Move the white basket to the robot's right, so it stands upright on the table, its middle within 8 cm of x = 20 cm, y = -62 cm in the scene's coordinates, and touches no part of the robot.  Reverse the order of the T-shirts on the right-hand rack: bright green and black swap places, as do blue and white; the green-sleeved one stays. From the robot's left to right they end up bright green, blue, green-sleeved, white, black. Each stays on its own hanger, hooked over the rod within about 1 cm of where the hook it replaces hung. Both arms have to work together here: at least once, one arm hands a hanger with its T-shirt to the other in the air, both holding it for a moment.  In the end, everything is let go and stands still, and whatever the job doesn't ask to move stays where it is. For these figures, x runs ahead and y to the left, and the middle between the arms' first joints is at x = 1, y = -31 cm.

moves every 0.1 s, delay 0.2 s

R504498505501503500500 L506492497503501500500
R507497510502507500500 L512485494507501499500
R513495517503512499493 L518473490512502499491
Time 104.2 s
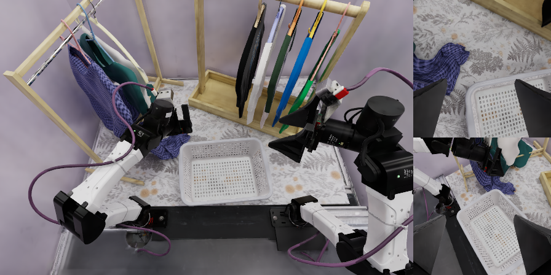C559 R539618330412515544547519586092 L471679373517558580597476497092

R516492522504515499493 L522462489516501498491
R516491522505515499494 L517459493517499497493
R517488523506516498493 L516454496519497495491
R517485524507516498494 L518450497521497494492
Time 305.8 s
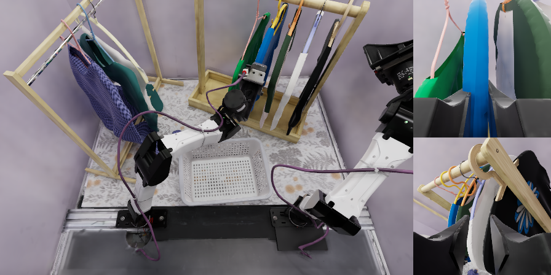C559 R604594374500494600576565504030 L543633402534463587593499463013

hold
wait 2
L500501500500500501524
L500500500500500501524
L500501500500500501522
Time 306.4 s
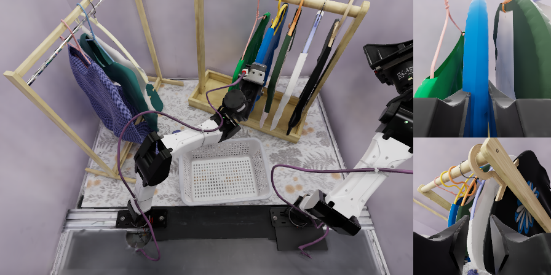C559 R604594374500494600576565504030 L543633402534463587593499463014

L501504501
L501505502498499503500
L501505502498499503500
L501506502498499503500
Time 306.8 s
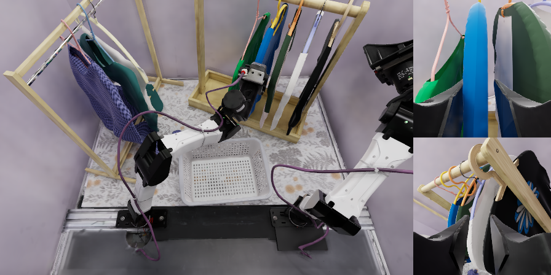C559 R604594374500494600576565504030 L543631402534461586593497462036

L495509494498498503500
L490511485499497502500
L484516473499497502500
L476508464501496499500
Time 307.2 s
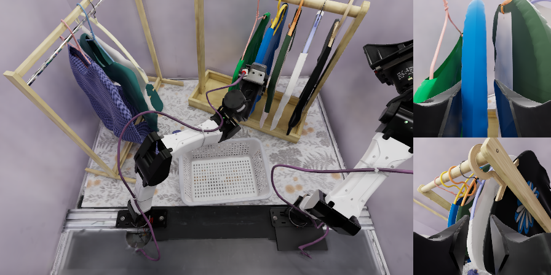C559 R604594374500494600576565504030 L543636402535465587593500462036

L473491464503496495500
L469482463505496493500
L468483463505496492500
L468492467504495494500
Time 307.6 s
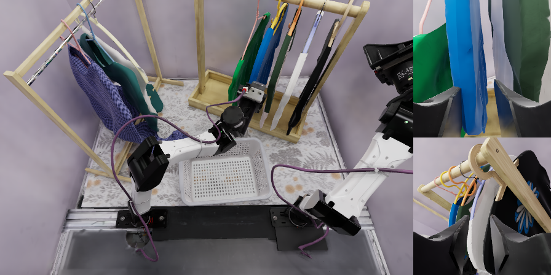C559 R604594374500494600576565504030 L541644390538469587592503461036

L470497466502495493505
L470500466500495491505
L470501468499496491500
L466503471493496491500
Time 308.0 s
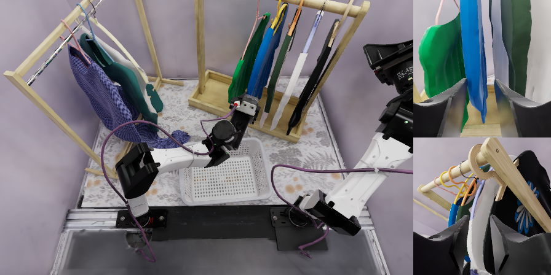C559 R604594374500494600576565504030 L535647380536468587593502462040

L462505474487496491500
L468502483488496492500
L470508486485497494500
L474518489483497497500
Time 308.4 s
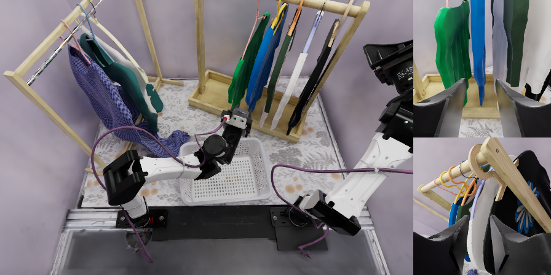C559 R604594374500494600576565504030 L527649370534472590593493463041

L475531489479497501500
L474531488478497502500
L475530488479497502500
L475531489479497502500
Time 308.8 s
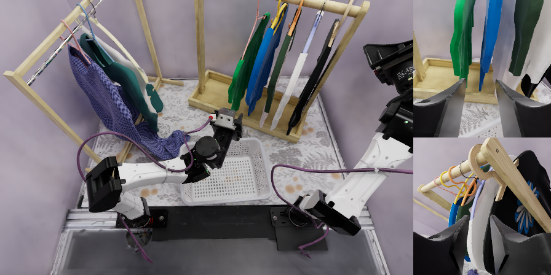C559 R604594374500494600576565504030 L521651366533485593592485465041

L476532489479497503505
L476533488478497503505
L476530488478497502500
L476524487479497501500
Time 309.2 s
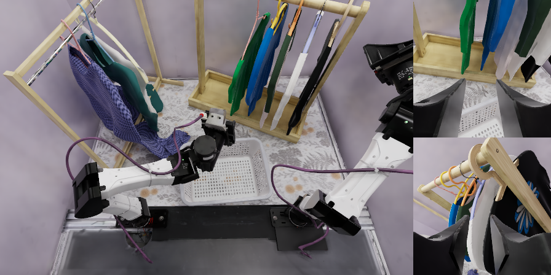C559 R604594374500494600576565504030 L514659362533503594593480468045

L475519486478498500500
L474518486478498499500
L471521485475498500500
L469524484474497501500
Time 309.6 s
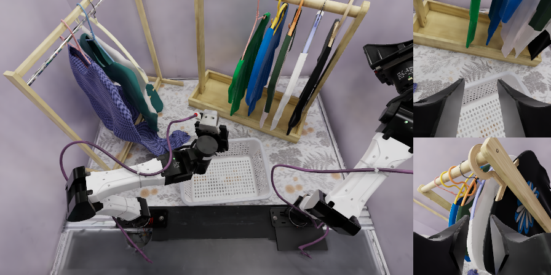C559 R604594374500494600576565504030 L509667357533523592593476472045

L467526482472497502500
L465528479471498502500
L463528478471498503505
L463526477471498502505
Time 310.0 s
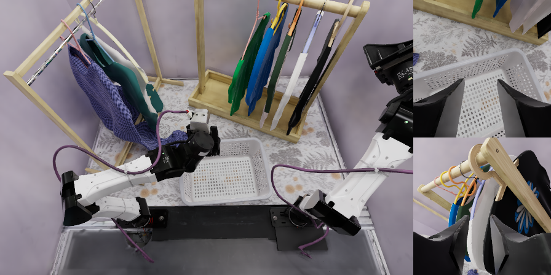C559 R604594374500494600576565504030 L502673353532543585594472479045

L464524476471498502505
L465523476471498502500
L465523476472499502500
L466522475472499501500
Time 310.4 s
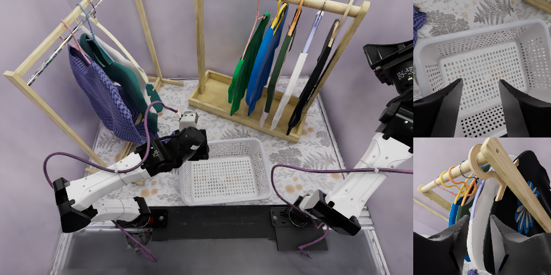C559 R604594374500494600576565504030 L490683346528568568595471490050

L466521475473499501500
L468520476475500501500
L475518479480501502500
L478518482484502503500
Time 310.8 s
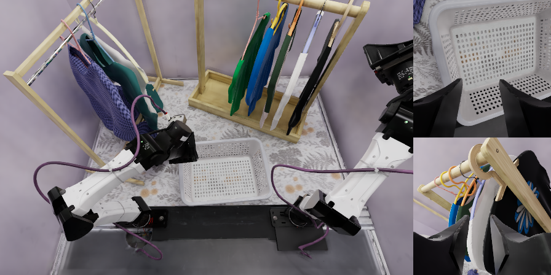C559 R604594374500494600576565504030 L481688341526582551595470500050

L480518484487502503500
L479517487488501504500
L481514489490500504500
L485511491493501503500
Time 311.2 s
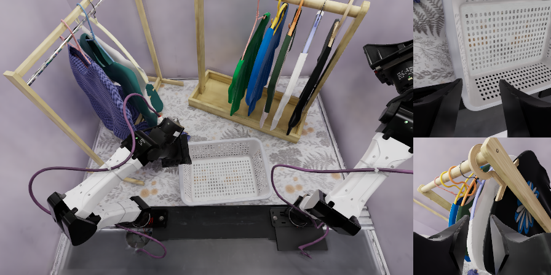C559 R604594374500494600576565504030 L475692337525589538595470506050

L486511492494501503505
L486511494494500504505
L485510495495499504500
L486510495495499504500
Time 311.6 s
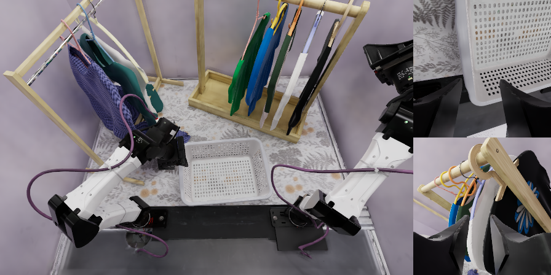C559 R604594374500494600576565504030 L472695335524592532595472510055

L487510495495499504500
L489508495496500504500
L491506496497500503500
L493506496498500503500
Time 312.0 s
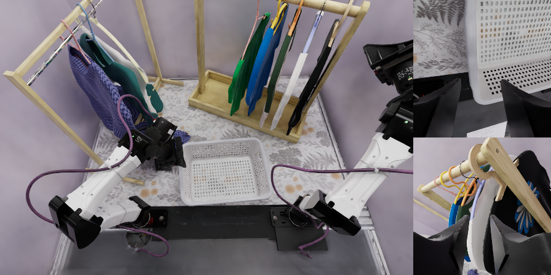C559 R604594374500494600576565504030 L470696334523593529595473512055

L493506497498500503500
L493506497498500503500
L493505497498500503500
L494505497499500503500
L496503499
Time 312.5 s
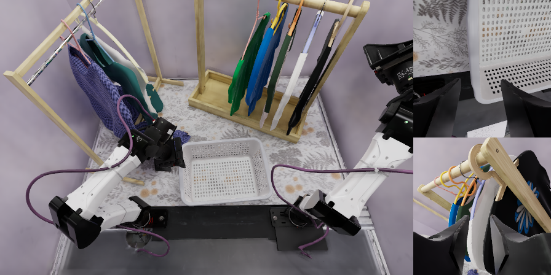C559 R604594374500494600576565504030 L469696334522593528596474512055

L497502500
hold
hold
hold
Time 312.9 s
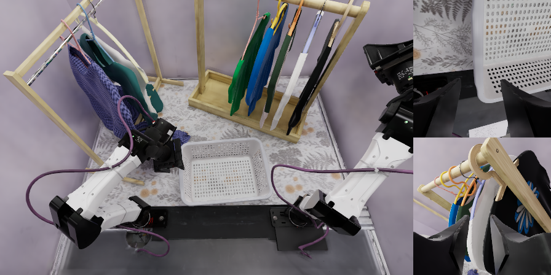C559 R604594374500494600576565504030 L468697333521594527596475512055

L502508501
L505516501
L508526502
L513528505502500498500
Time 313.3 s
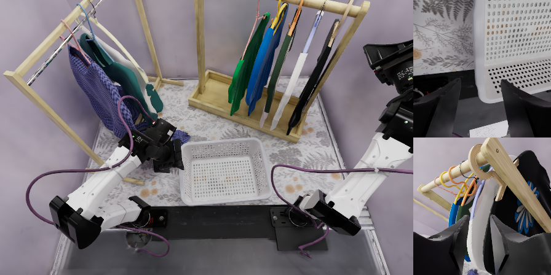C559 R604594374500494600576565504030 L468698333520594526596476512055

L514518507503500497500
L516514509503499496500
L516512511504498496500
L514511509503498497500
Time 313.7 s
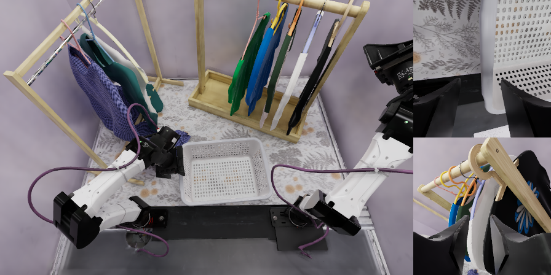C559 R604594374500494600576565504030 L469707331519595525597478510055

L513512507502498498492
L513510508502498497492
L513511507502498497494
L511509506501497498500
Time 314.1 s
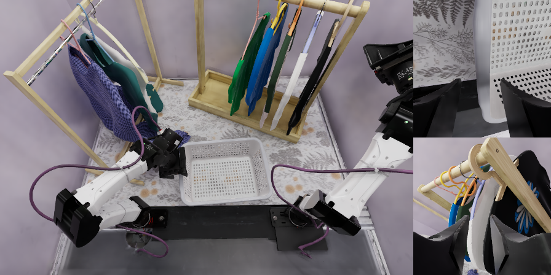C559 R604594374500494600576565504030 L471711332520595525597477510051

L511507506501498498500
L511506506502498498500
L510508505501498498500
L510509504501498498500
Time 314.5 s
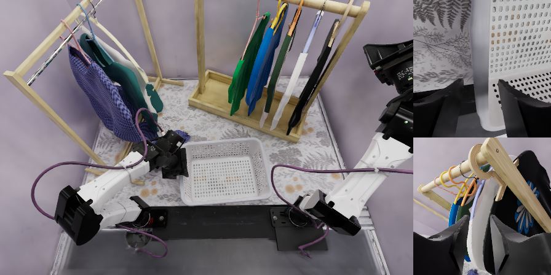C559 R604594374500494600576565504030 L472713333520595526597477510048

L509507505501497498500
L509505505501498498500
L508502505501498498500
L507501504
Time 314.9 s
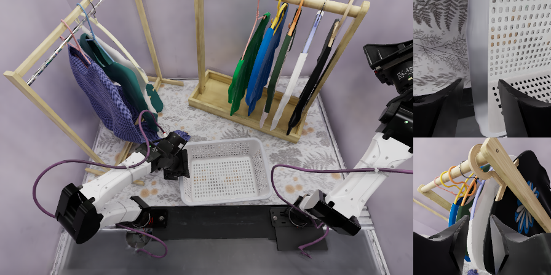C559 R604594374500494600576565504030 L473716333520595526597477510048

L506501503
L506501503501498499460
L505501503501498499460
L503500502501499499463
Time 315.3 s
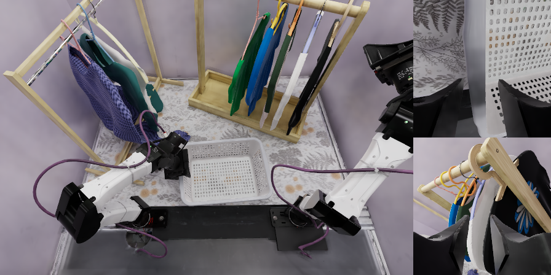C559 R604594374500494600576565504030 L474716333520594526597476510042

L502500501500499499486
L501500501500500499487
L501500501500500500487
hold
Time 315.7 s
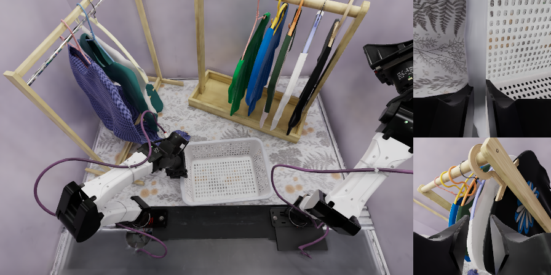C559 R604594374500494600576565504030 L475716334521594527596476511013

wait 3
L508496499500499500490
L514492497500497500490
L527492495500494500490
L537493493500492500490
L529493496500493500490
L531493499501492500490
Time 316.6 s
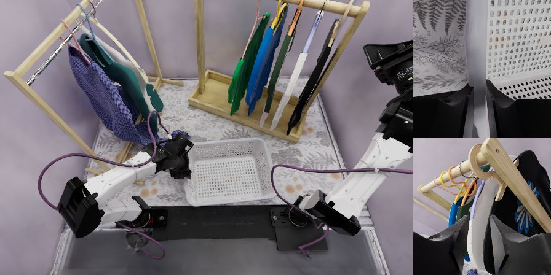C559 R604594374500494600576565504030 L481716332519594527596476513014

L532493501501491500490
L527493502501492500490
L532493505502494500490
L533493508501496500490
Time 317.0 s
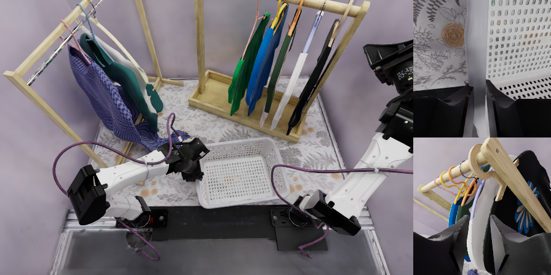C559 R604594374500494600576565504030 L492716330518595527596477517014

L527493509502497500490
L530494515502501500490
L530494518502504500490
L533494523501508500490
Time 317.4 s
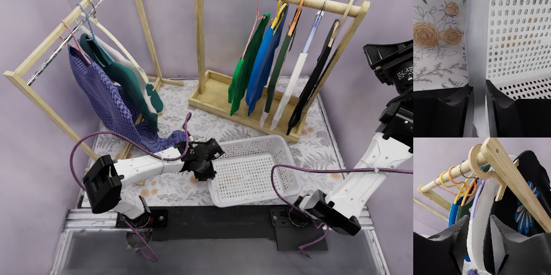C559 R604594374500494600576565504030 L502716331518594528595476519014

L533494525501511500490
L529494524501513500490
L527494524501513500490
L529494522500513500490
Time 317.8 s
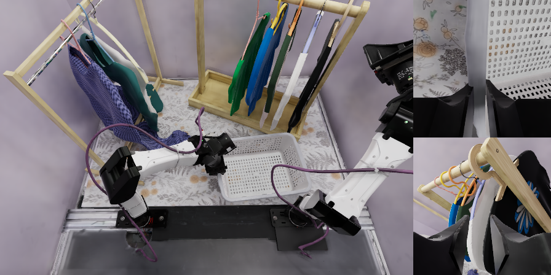C559 R604594374500494600576565504030 L513716338519594527596476514014

L530494520500513500490
L530494515500512500490
L526495510500510501490
L519495506499508501490
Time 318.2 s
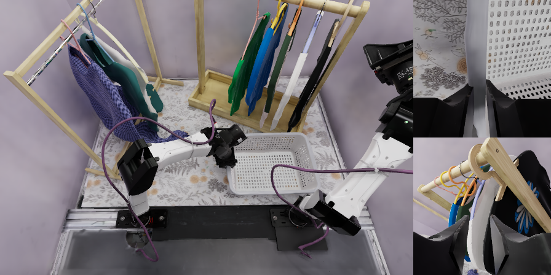C559 R604594374500494600576565504030 L522716344522594526597476505014

L516495502499506501490
L513496498498506501490
L512496497499505501490
L510496497499505501490
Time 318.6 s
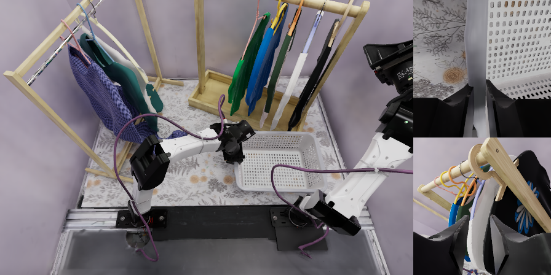C559 R604594374500494600576565504030 L529716348524594526597475501013

L508496496499504501490
L507498496498504501490
L507500496498504501490
L507502496498504501490
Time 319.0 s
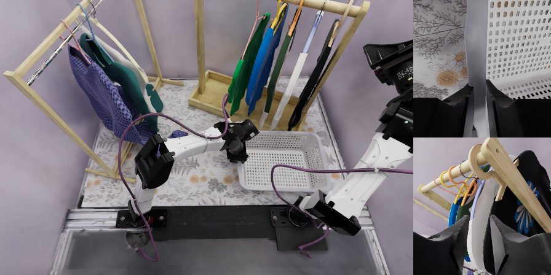C559 R604594374500494600576565504030 L532716349524594526597475500013

L505502495498504502490
L503502495498503502490
L502502495498503502490
L500502495498503502490
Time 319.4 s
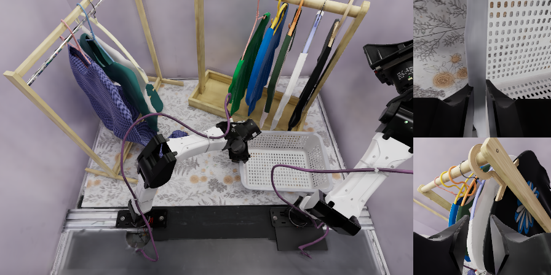C559 R604594374500494600576565504030 L534716349524593526597475499013

L500502495498503502490
L500502495498503502490
L499502495498503502490
L498502495498503502490
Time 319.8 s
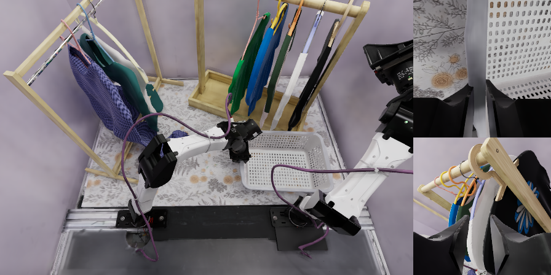C559 R604594374500494600576565504030 L535716349524593526597475499013

L497502495498503502490
L497502495498503502490
L496502495499502502490
L496502495
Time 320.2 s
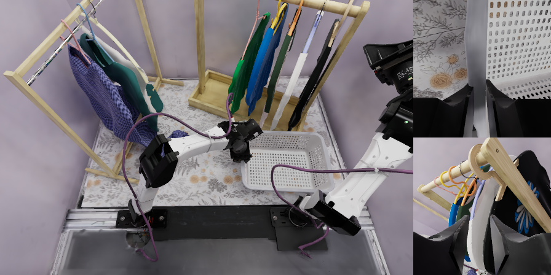C559 R604594374500494600576565504030 L535716349525593526597475498013

L496502495
L496502495
L496502495499501502533
L496502496499501501533
L497502498499500501529
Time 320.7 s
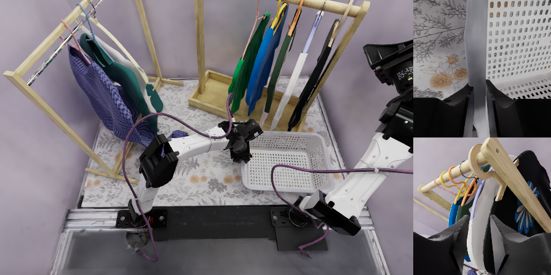C559 R604594374500494600576565504030 L535717349525594525597475497015

L500498506501498498500
L502495511503497497500
L503495511503497497500
L503494511503497497500
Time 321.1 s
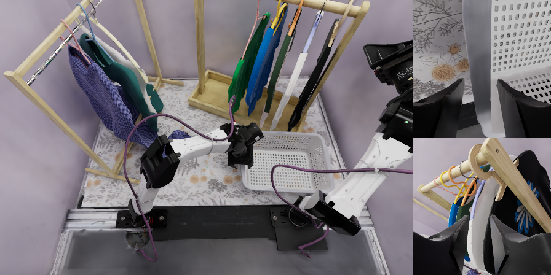C559 R604594374500494600576565504030 L534718344522595520598479494045

R506501494499502497500 L501486510503497497500
R511503489499503495500 L499478507503498498500
R519506478498505490500 L497467505502498498500
R522508469497505486500 L495455503502499498500
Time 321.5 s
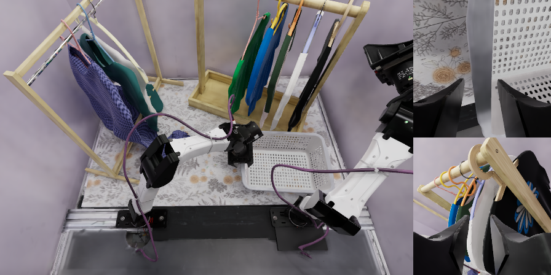C559 R606594373502494600577564502030 L533718346522595521597478495045

R519512462496505483500 L493446504504498498500
R515515460495503482500 L488443504506497498500
R506515473495499487500 L488453502505498499500
R503515475494498488500 L483451500509496499500
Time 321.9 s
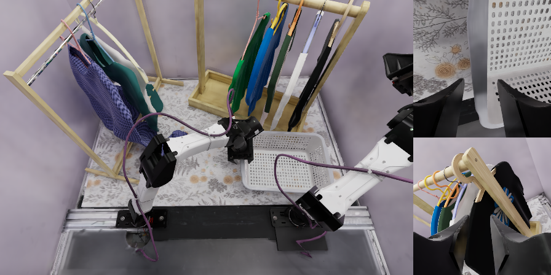C559 R616594362513494599585552492030 L533710347522595522597478496045

R503515477494498489500 L481450500511495499500
R504515478494500491500 L481454499512495499500
R504516480495500492500 L483453496512496498500
R498514484495498493500 L487458493510497498500
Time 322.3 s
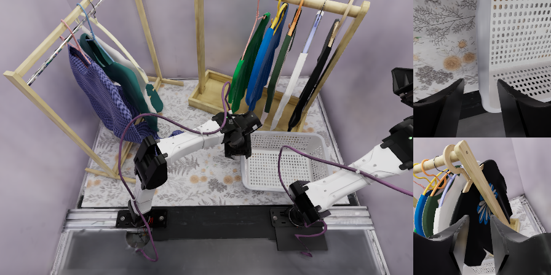C559 R619596353517495598591540487030 L528700348521593529598479497045

R498513485496498494500 L488464492509497498500
R500510487496499495500 L490468492508497498500
R499510490497499497500 L492470493507498498500
R499509492497499498500 L493472493506498497500
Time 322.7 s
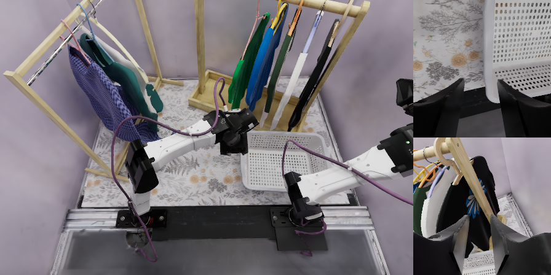C559 R618597347518497598594531484030 L525693347521591537598479497045

R501509493498499499500 L494475494505498497500
R501510493498500500500 L495475494505498497500
R501509493 L495475493504499497500
R501508493498500499500 L495475493504499496500
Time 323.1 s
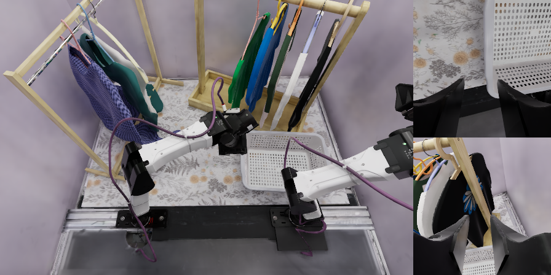C559 R618598345518498598595527484030 L523690346521589539598479497045

R501507495 L496476494504499496500
R501507497 L498477496504499496500
R501506499 L498480496504499497500
R501506499500500503500 L499482496503499497500
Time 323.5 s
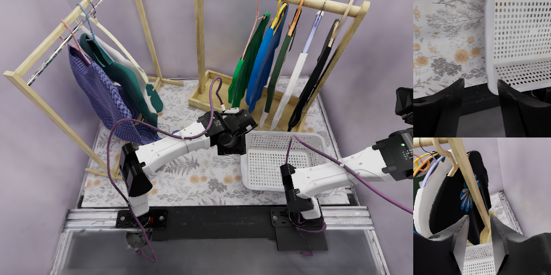C559 R618598343518498598596523483030 L522688345522589540598478496045

R502506499500500504500 L500483497503499497500
R502506499500500504500 L500482497503499497500
R502504499500500503500 L500483498503499496500
R502503500500500503500 L500487499502499497500
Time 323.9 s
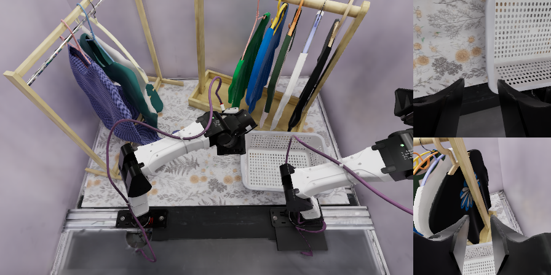C559 R617599343518498598596523483030 L522687345521589541598478496045

R502503500 L499493499
R501502500
L501504501
L501505500
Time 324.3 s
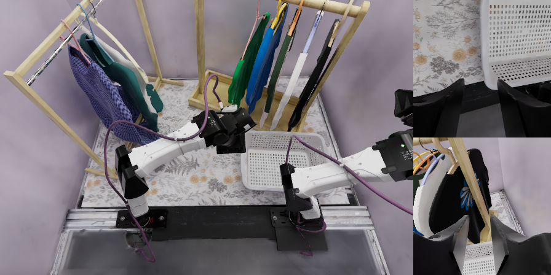C559 R618600343518499598595525483030 L522682344524587543597475496045

L501504500
L501504500
L501504500
L501504500
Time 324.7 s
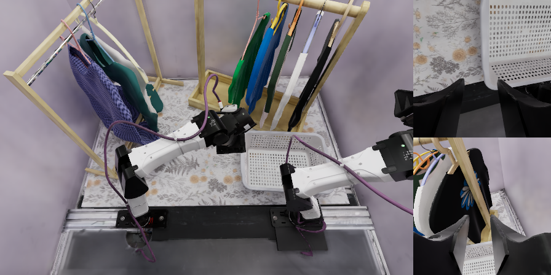C559 R618600343518499598595525483030 L522682344524587543597475496045

L501504500
L501504500
L501504500
L501504500
L501504500
L501502500
L500501500
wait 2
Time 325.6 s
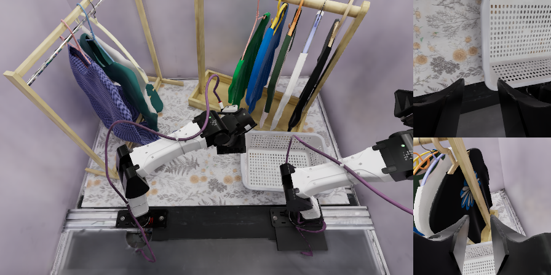C559 R618600343518499598595525483030 L522683344523587543597476497045

hold
hold
hold
hold
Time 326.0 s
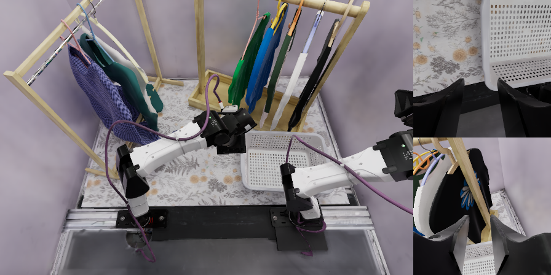C559 R618600343518499598595526483030 L522683344523587543597476497045

hold
hold
hold
hold
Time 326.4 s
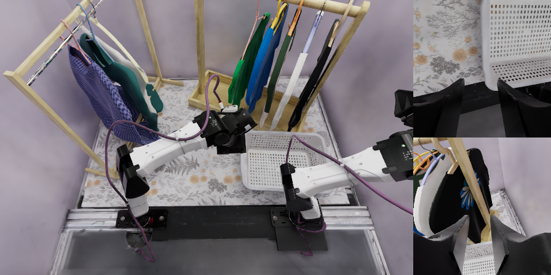C559 R618600343518499598595526483030 L522683344523587543597476497045

hold
hold
hold
hold
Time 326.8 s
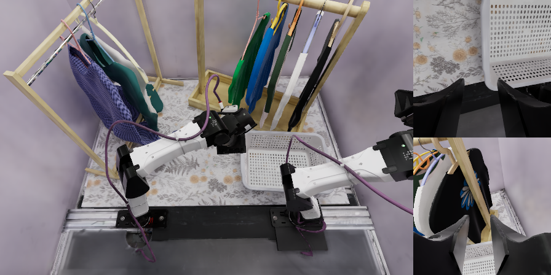C559 R618600343518499598595526483030 L522683344523587543597476497045

done
